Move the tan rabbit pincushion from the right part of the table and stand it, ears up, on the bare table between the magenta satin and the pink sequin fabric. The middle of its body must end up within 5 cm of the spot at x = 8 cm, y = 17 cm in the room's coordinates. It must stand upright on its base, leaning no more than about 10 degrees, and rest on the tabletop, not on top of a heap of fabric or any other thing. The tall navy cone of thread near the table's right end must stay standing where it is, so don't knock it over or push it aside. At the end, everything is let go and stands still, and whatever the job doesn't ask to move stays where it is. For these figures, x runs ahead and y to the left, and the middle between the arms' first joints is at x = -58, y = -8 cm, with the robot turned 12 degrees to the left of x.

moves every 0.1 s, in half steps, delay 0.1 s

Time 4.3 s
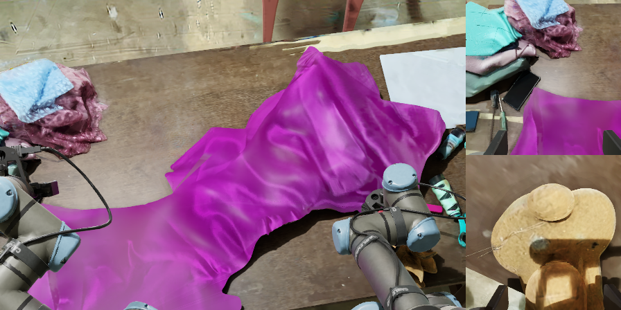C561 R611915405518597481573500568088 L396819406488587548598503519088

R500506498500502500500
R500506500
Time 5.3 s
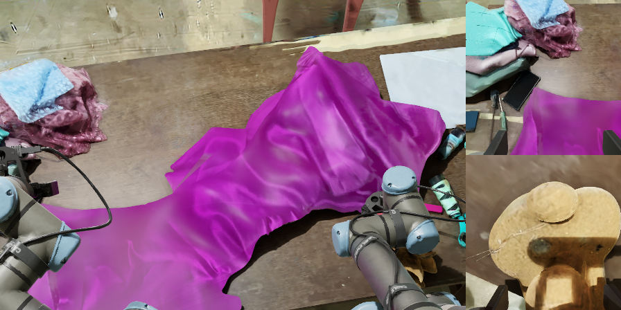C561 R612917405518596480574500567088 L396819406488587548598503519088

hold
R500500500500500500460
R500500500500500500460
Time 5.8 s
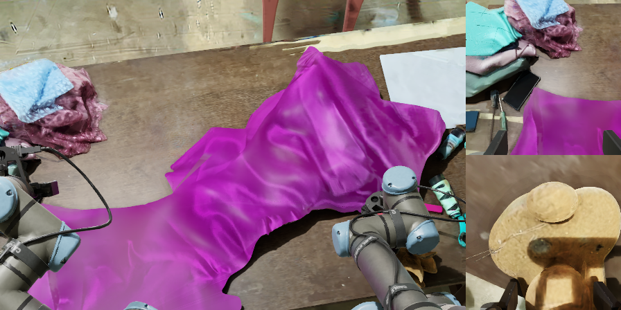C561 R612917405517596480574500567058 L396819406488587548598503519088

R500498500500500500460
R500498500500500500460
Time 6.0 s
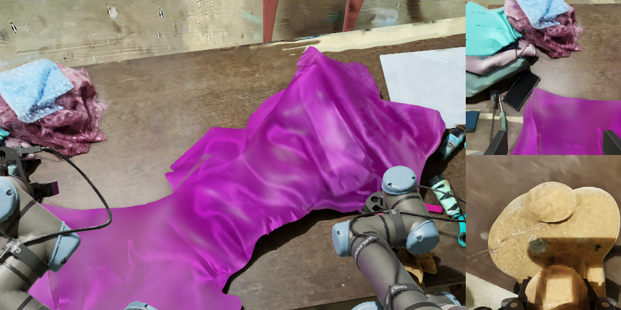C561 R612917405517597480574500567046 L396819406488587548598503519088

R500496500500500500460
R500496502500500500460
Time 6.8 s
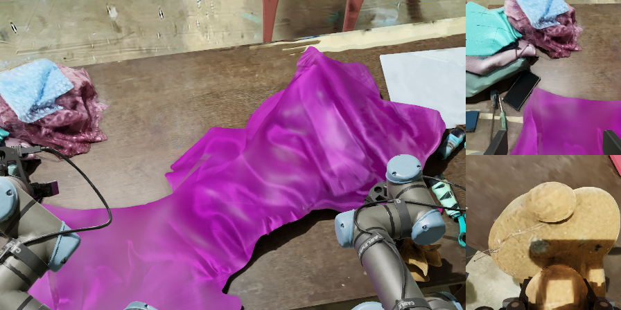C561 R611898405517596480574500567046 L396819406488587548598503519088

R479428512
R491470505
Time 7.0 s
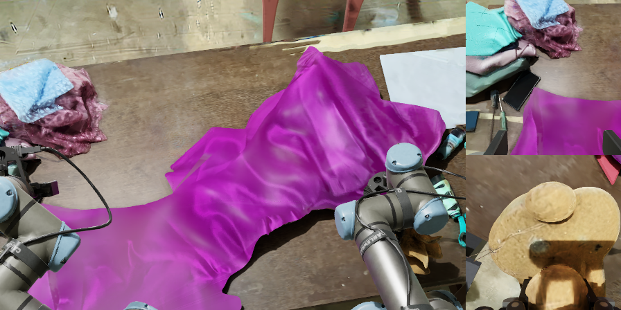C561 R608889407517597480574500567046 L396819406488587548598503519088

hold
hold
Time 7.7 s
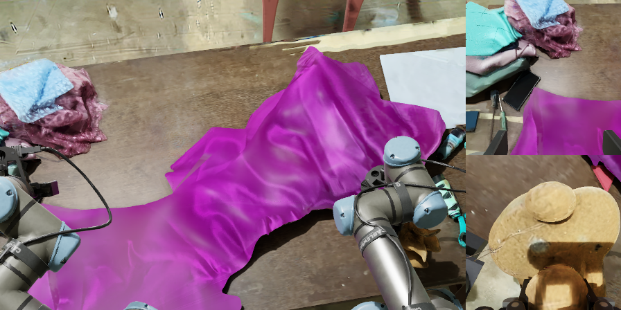C561 R606887412517597482570501571046 L396819406488587548598503519088

R420452638500460500490
R393450665502452500490
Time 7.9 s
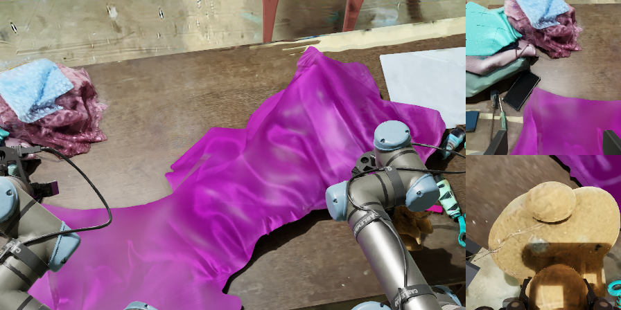C561 R599883424519597484562501579046 L396819406488587548598503519088

R363454684502444502490
R332464695502440502490
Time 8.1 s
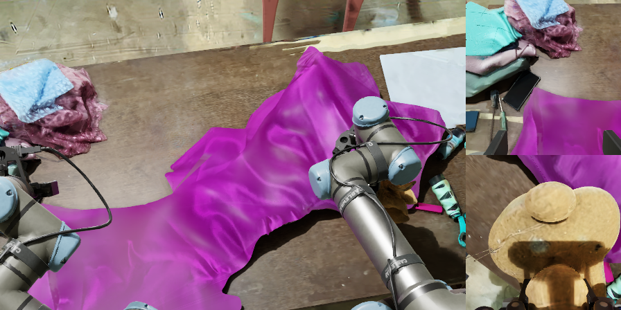C561 R587878440521597488547500588046 L396819406488587548598503519088

R299480697500436502490
R268496690500434500490
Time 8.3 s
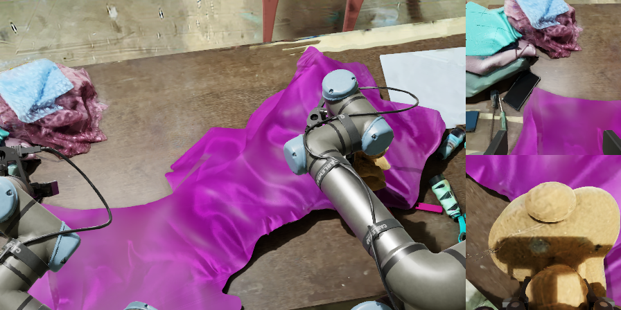C561 R570876459522597493528500596046 L396819406488587548598503519088

R241516677500432500490
R330516604500456500490
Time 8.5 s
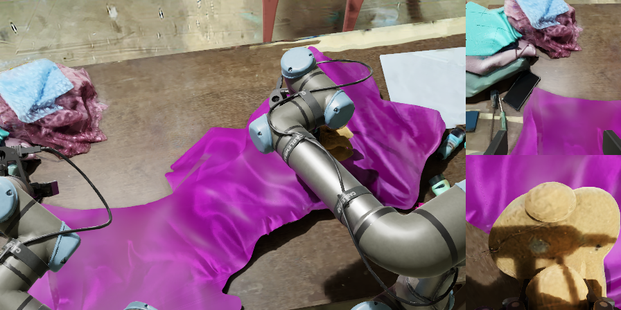C561 R546876476523597498507501600046 L396819406488587548598503519088

R321530589500456500490
R288544583500450498490
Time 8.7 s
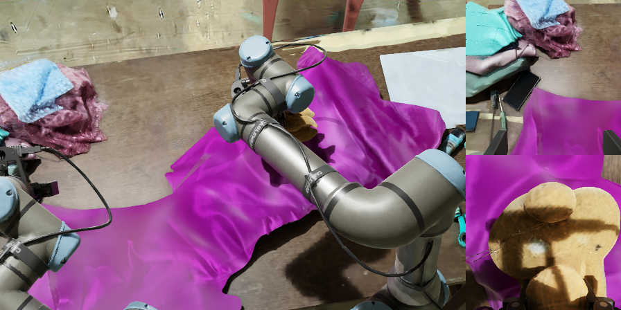C561 R534878482523597500496501600046 L396819406488587548598503519088

R311540574502456498490
R320552549500458498490
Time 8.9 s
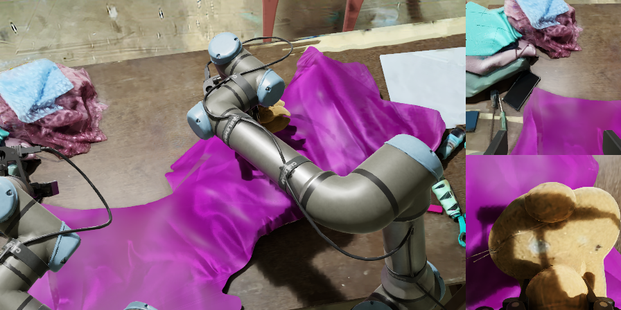C561 R510883491523597505477500597046 L396819406488587548598503519088

R298564540500454498490
R228590538500440498490
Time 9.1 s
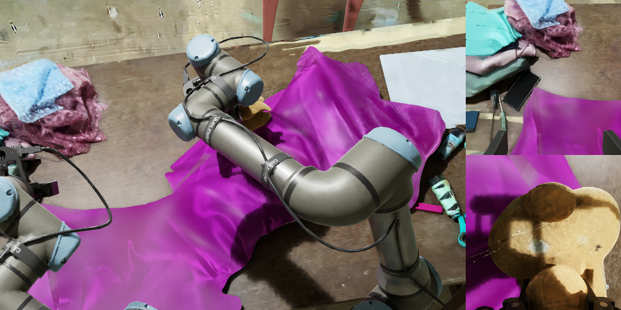C561 R493888495523597508464501593046 L396819406488587548598503519088

R261592516502448498490
R293588497502456498490
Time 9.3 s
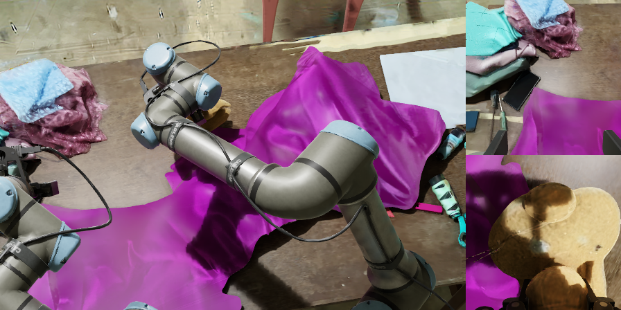C561 R470897497521597512449500586046 L396819406488587548598503519088

R334578488500464498490
R379560485500472498490
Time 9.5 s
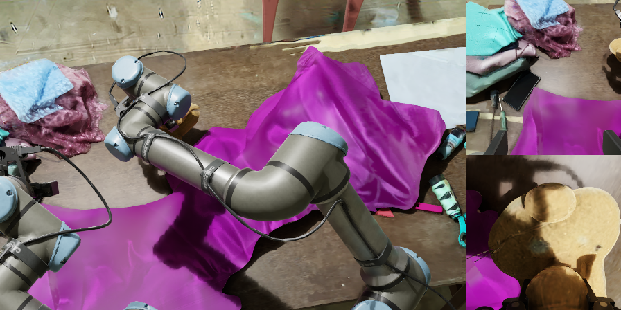C561 R453904496520597515439500579046 L396819406488587548598503519088

R427538490500482500490
R468516496500492500490
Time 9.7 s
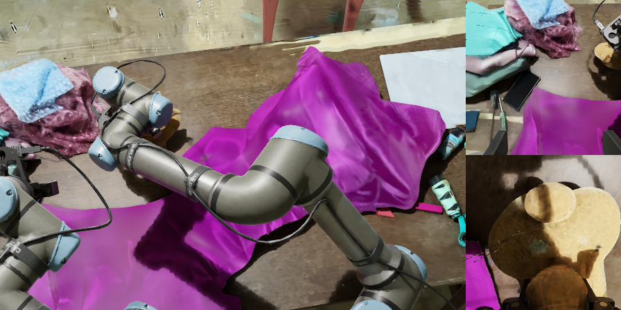C561 R445908495519597517433500574046 L396819406488587548598503519088

R492504501
hold
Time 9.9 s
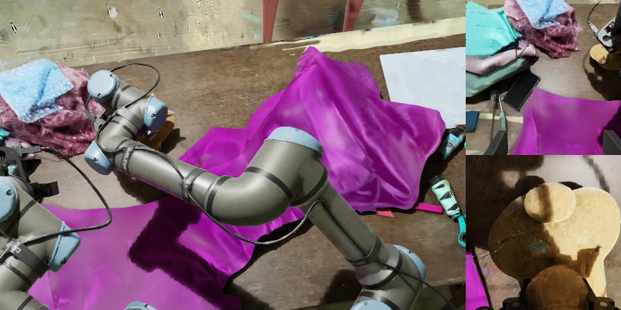C561 R444909495519597517433500574046 L396819406488587548598503519088

hold
hold
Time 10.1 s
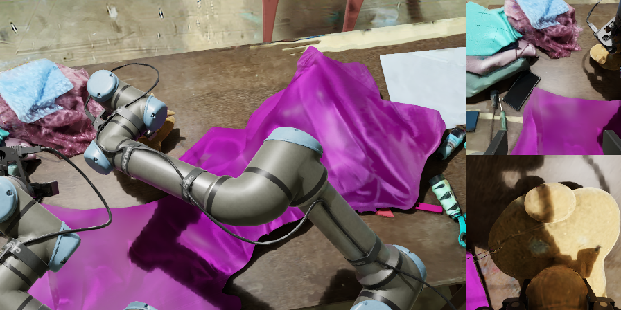C561 R444909495519597517433501574046 L396819406488587548598503519088

R500506500
R500512500
R500516500
R502516500
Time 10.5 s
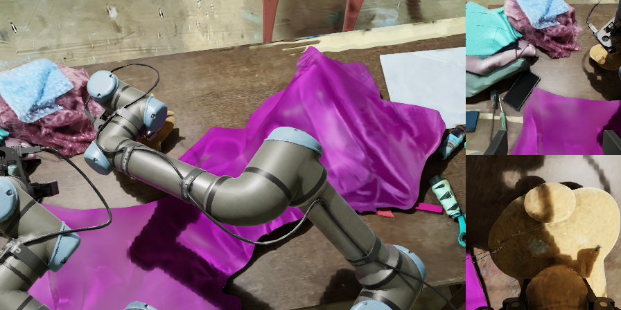C561 R444910495519597517433501574046 L396819406488587548598503519088

R502514500
R502512500
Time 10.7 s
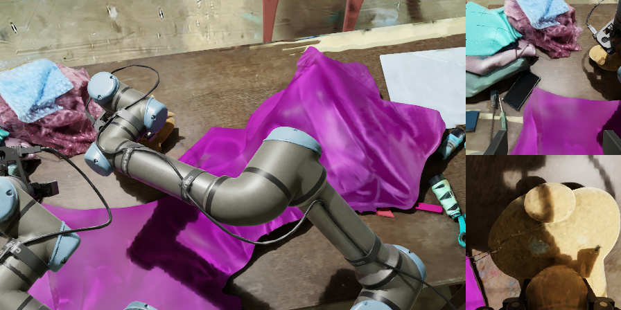C561 R444911495519597517432501574046 L396819406488587548598503519088

R500512500
R500512500
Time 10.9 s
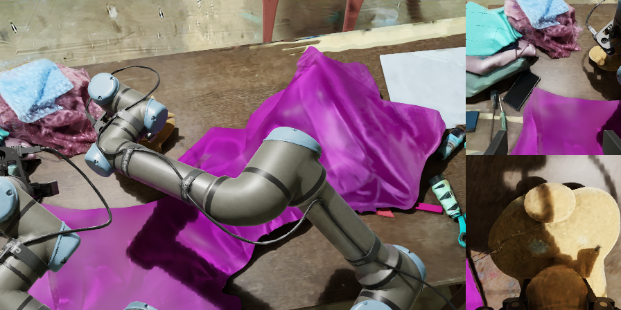C561 R444912495519597517432501574046 L396819406488587548598503519088

R500510500
R502508498
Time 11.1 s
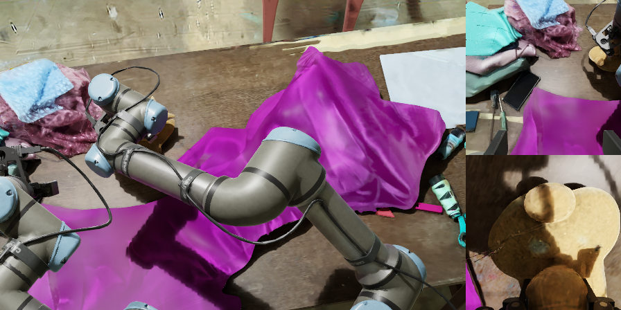C561 R444913495519597517432501574046 L396819406488587548598503519088

R502508498
R502508500
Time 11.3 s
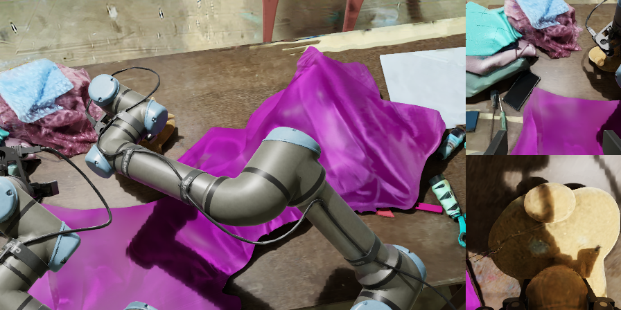C561 R444914495519597517432501574046 L396819406488587548598503519088

R500506500
R500508500
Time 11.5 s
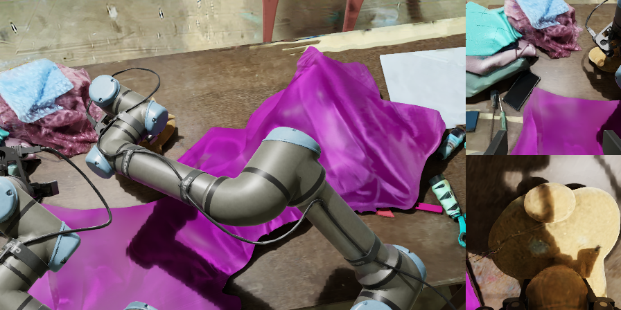C561 R444914495519597517432501574046 L396819406488587548598503519088

R500508500
R500506500
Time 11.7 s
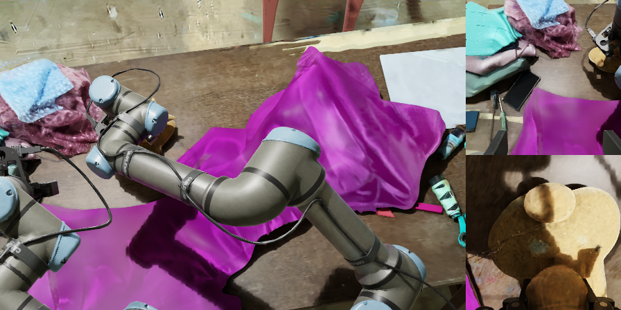C561 R444915495519597517432501574046 L396819406488587548598503519088

R500506500
R500506500
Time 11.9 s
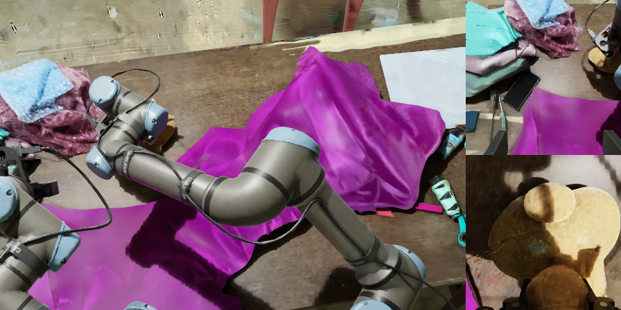C561 R444915495519597517432501574046 L396819406488587548598503519088

R500508500
R500508500
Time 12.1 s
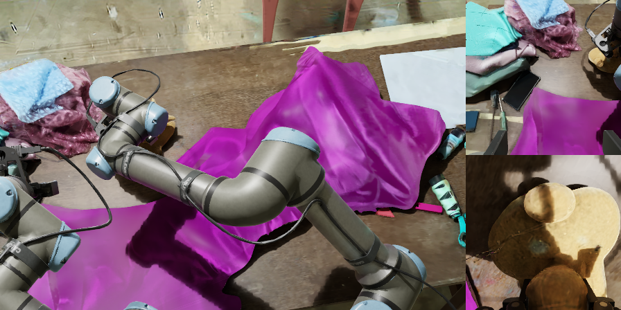C561 R444916495519597517432501574046 L396819406488587548598503519088

R500508500
R502506498
